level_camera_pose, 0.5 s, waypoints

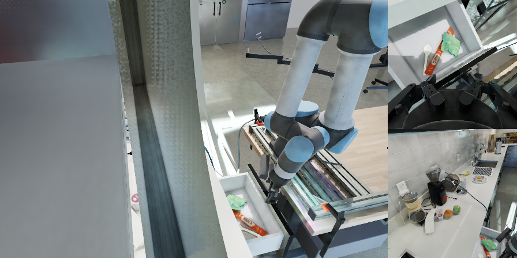R 291 793 687, -14 97 22, 25 -18 95, 85. Camera 774, 0 58 81, 100 0 0
R573698422486597522525482595085

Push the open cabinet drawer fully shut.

R584697419478594524476471593085
